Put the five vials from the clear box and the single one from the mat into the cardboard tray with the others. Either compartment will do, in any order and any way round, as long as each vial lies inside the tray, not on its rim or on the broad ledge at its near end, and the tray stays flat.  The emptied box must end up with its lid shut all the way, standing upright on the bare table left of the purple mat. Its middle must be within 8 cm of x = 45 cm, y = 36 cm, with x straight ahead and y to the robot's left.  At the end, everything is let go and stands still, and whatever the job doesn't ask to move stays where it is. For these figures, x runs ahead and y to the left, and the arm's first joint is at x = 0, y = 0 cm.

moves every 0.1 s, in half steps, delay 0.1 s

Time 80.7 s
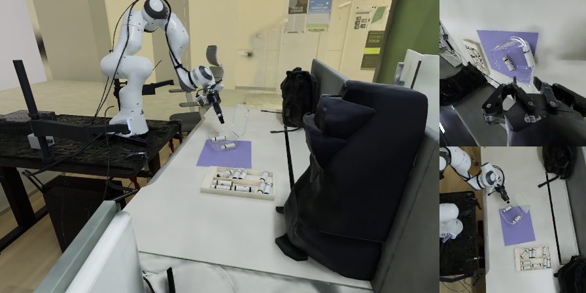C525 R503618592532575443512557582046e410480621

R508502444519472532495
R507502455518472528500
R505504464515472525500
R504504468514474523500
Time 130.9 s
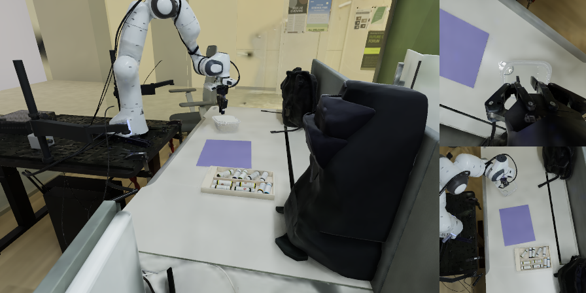C525 R501616632498600499466501594031e429472588

R496538501
R499536502
R503532503
R503530503
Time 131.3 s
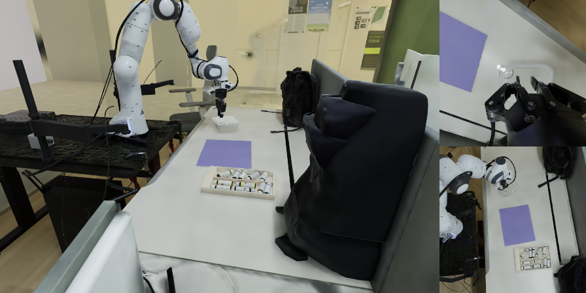C525 R500621631498600499466500594031e431474588

R503522505
R503522505
R504522507
R506524507
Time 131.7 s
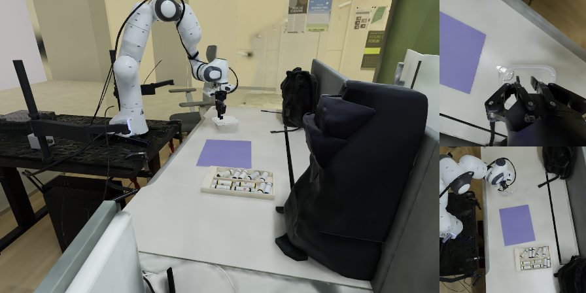C525 R499624631498600499466500594031e432475589

R506524507
R506520507
R506514507
R506510509
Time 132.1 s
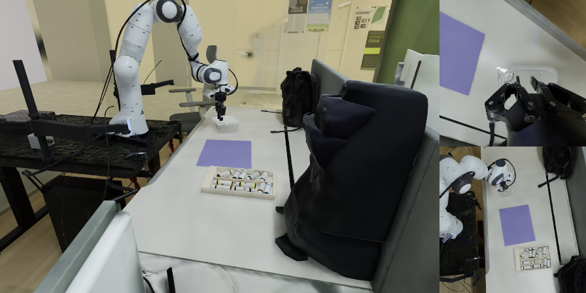C525 R499626631498600499466500594031e434476589

R508508508
R508508508
R508508508
R506508507
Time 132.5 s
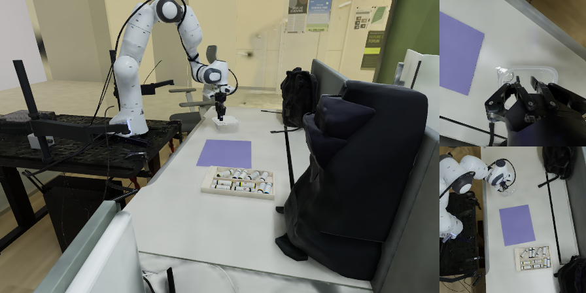C525 R499626631499600499466500594031e434476589

R505506505
R505504503
R504500501
R504498501
